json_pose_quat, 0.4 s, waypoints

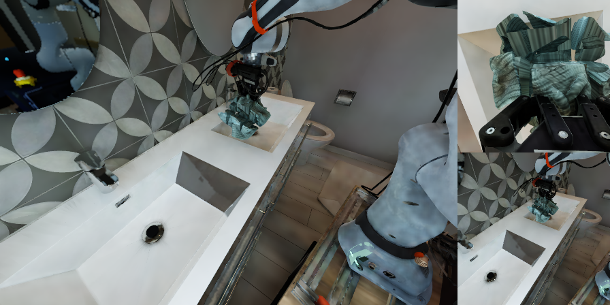R 606 -91 134, 5 1 -100, 99 11 5, 32. Camera 124 445 446, 58 -50 -65, -66 -75 0
{"arm": {"position": [0.606, -0.091, 0.134], "rotation": [0.014, 0.666, 0.746, 0.018], "gripper": 0.032}}

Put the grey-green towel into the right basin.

{"arm": {"position": [0.615, -0.206, 0.101], "rotation": [0.017, 0.663, 0.748, 0.029], "gripper": 0.000}}
